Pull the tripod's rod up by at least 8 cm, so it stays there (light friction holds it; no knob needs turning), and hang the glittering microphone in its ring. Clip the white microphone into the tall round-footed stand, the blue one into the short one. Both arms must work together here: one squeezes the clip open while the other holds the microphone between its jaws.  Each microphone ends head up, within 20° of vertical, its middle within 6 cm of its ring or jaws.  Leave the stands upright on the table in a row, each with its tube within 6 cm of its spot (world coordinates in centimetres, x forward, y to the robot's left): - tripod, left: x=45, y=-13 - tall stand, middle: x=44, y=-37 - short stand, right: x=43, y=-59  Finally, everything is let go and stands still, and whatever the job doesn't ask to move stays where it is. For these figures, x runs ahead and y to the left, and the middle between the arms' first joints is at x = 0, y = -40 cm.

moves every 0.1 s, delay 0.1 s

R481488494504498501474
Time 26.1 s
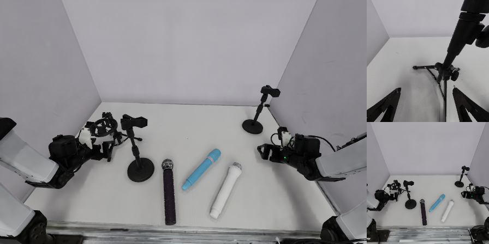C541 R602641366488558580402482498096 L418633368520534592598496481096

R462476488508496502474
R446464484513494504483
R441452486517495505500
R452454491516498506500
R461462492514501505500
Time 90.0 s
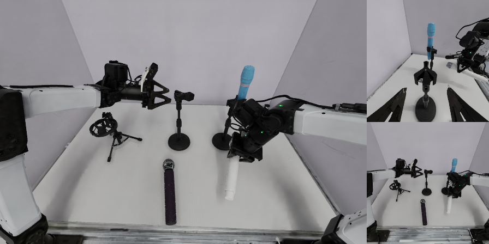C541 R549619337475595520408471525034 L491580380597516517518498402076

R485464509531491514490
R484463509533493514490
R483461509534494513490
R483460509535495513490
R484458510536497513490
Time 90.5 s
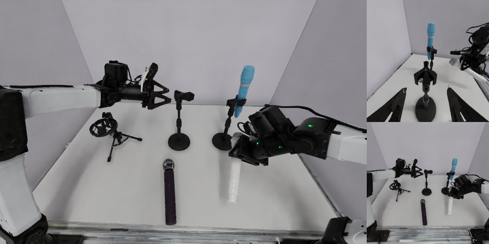C541 R549614335463584539410457508034 L491580380597516517518498402076

R485458510537498513490
R486456509537499513490
R486453511538500513490
R486450512538500514490
R485447515538500514490
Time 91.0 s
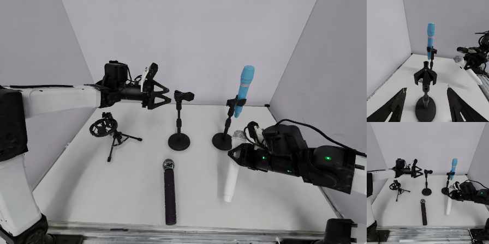C541 R546609334454562564414450486034 L491580380597516517518498402076

R485445516538500514490
R484441521539500514490
R483438523540499514490
R481436531539498512490
R481434536538497510490
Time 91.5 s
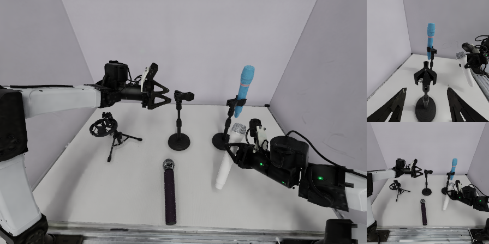C541 R542603339448534579418454466034 L491580380597516517518498402076

R485437531532497510490
R485436532528496509490
R481432533526495508490
R478431540525494507490
R481438531522495506490
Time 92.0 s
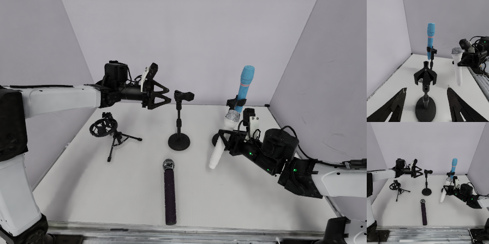C541 R538596352447516583418463456034 L491580380597516517518498402076

R483443530519494504490
R483447530517494503490
R481446538516494502490
R484453530514495502490
R484456528513495500490 L508502503501500501513
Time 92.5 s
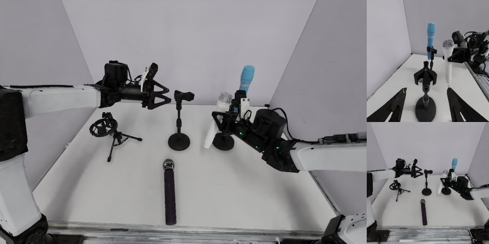C541 R534588367445508583419470449034 L491580380597516517518498402076

R484458529513495499490 L515503505502501501513
R482458536512495498490 L521503507502501502508
R485462530511496499490 L520503510
R487465524510496498490 L521505510
R489467519510496499490 L518508509
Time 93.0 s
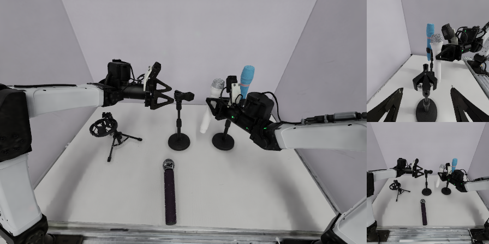C541 R529583380443505582419477445034 L494579380597516516517500401088

R489466519510496499490 L516508510
R491466518510496500490 L515506509
R492468514509497501490 L514504509
R492468510509497501490 L512504508
R492468508508497502490 L512504508
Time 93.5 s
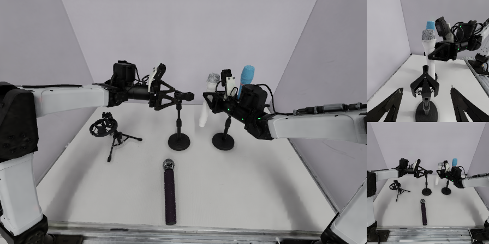C541 R527581387442506581420482443034 L498581381597517516517500401088

R493467508509497502490 L511504508
R494467508509498502490 L512504508
R495468509509498502490 L512503508
R495469506508498502490 L511504508
R496469503508498503490 L510504507
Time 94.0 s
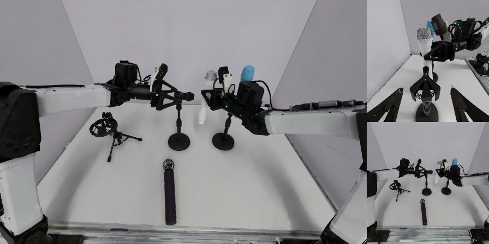C541 R525580390441506580420485442034 L499581381597517516517501401088

R497469501508498503490 L508504507
R497469500508498504490 L508503507
R497469500508498504490 L508503507
R497468500508498504490 L508503507
R497471500508499504490 L507504505
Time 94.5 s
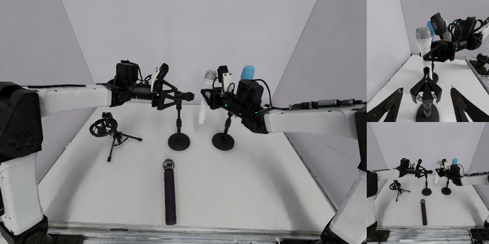C541 R525579391440506580420485441034 L500581382597517517517501401088

R499478499506499503490 L504503503
R500486499504500502490 L501501501
R500491499503500502490
R501492499
R501493499
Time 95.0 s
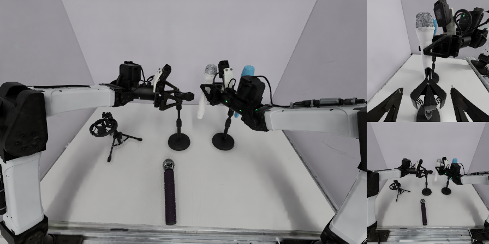C541 R524574391439501579421486440034 L501582383597518517517501402088

R500496499
R500498499
hold
hold
R497498496501500500490 L500499500501500499464
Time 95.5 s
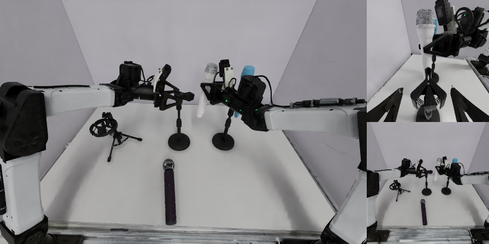C541 R524573391439499579421487440034 L501582383597518517517500402088

R494497494502500501490 L500499500501500499464
R494498494 L497499499501500500460
R496499495 L494499500501500500479
R486500494 L493500499501499500460
R478501493 L494501497501500500462
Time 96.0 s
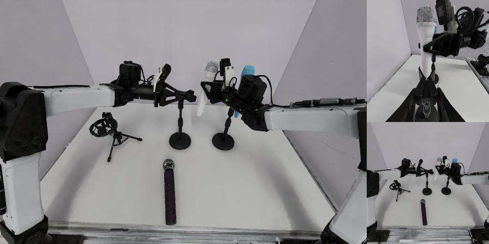C541 R524571391439497579421487440034 L501582383597517517517500401034

R473501492 L494501497500500500471
R478503496 L494501497500500500474
R483510500498502498490 L494502497500500500474
R485517503496502496490 L494501497501500500474
R484520503496502496490 L494501497
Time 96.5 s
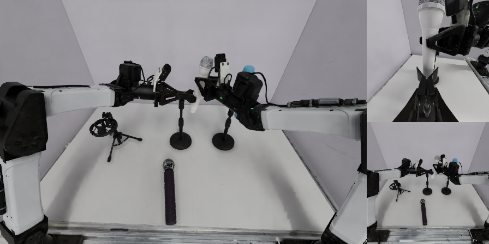C541 R518566388439492579422487438034 L501582383597517517517500402027

R483519501496501496490 L494501497
R483520500495501496490 L495501496
R484520501495501496490 L496501497
R484520501495501496490 L497501498
R486521501495501496490 L498501499
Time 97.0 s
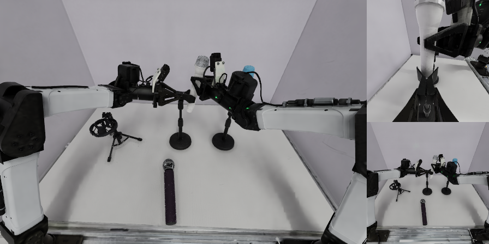C541 R514565388439491579422487438034 L500582383597516517518500402027

R489522502495501496490
R491523502495501496490
R492522502495501496490
R492522502495501496490
R492522502495501496490
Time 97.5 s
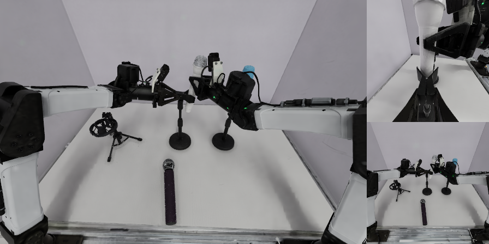C541 R513565388439492579422487439034 L500582382597517517518500402027

R493520501496500496490
R496514501497500497490
R499506501
R501500500
R501498500
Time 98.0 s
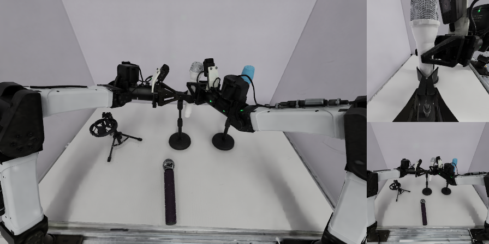C541 R510571388440498580421487440034 L500582382597517517517501401027

R501498500
R501498499
R501498499
R500498499
R500498499
R501498500
R500498499
hold
R500498499
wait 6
L500501500500500500540
L500501500500500500540
L500501500500500500537
L502499500499500500505
L502497500
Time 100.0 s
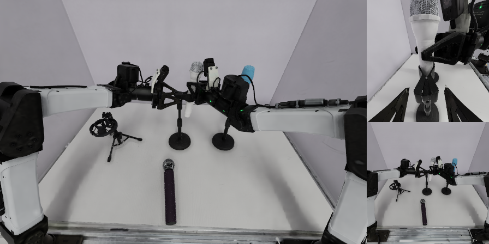C541 R510571388440497580421487440034 L499583382597518517517501402067

L502497500
L502496500
L502496500
L502496500
L502496500
L501496501
L501496501
L501496501
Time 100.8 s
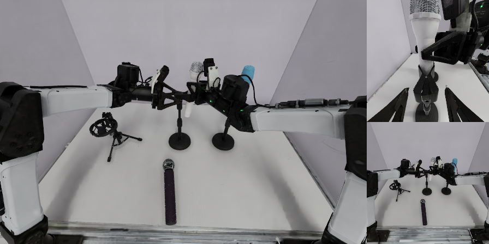C541 R510571388440497580421488440034 L499583382597518517517500402068

L501496501
L501496501
L500496502
L500497501
L500498501
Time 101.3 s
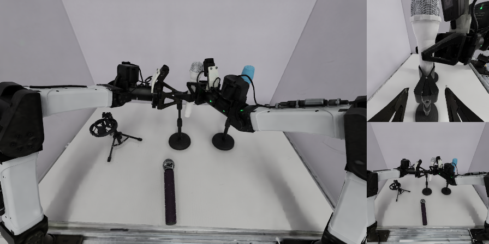C541 R510571388440497580421488440034 L500582382597518517517500402068

hold
hold
R500499500500500500525
R501500500500500500525
R500500500500500500524
hold
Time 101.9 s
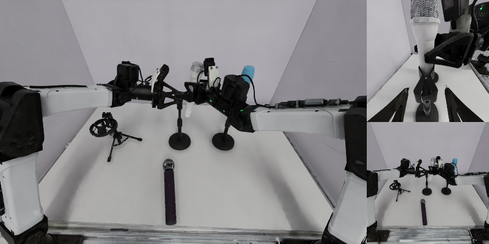C541 R511570388440496580421487440057 L500582382597518517517500402068

R500503500
R500504500
R500504500
R507504492 L490498498
R514505483 L479496496
R523504473499500499523 L467494493500499500516
R527498468500500500523 L455493489499498500516
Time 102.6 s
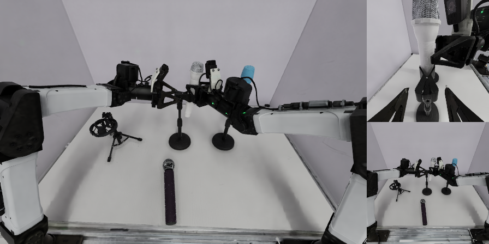C541 R512572386440498580421488440057 L499582383597518518518500402068

R522493473502500501514 L459496487499499501510
R525491477502500502493 L468501485497497502487
R529492480501499501493 L477509484494494504487
R535497479500499500495 L478517483491490506491
R527497486 L482517489491490506500
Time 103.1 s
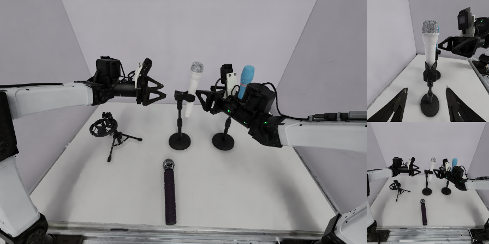C541 R523569373439497579422488439073 L486576381595517525525502403071

R526502484500498499500 L481516493492488506500
R523512480500496497500 L480517495491487506500
R525521472499495495500 L477523493489484507500
R521514478500496497500 L480521494489487506500
R527507488500500499500 L479519494489486506500
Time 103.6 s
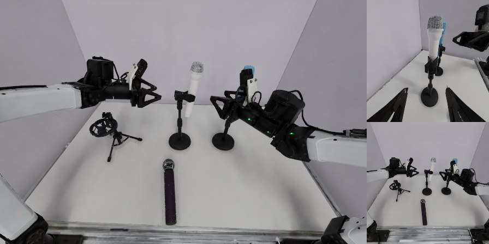C541 R534569362436496577424489436073 L480577378590523537538500408071

R533509497498503500500 L478519494489484506500
R541515502496506501500 L476522493488483507500
R530513503496505500500 L471522491486480508500
R514511503496502500500 L468520491485478509500
R503511504495500500500 L465522491483475510500
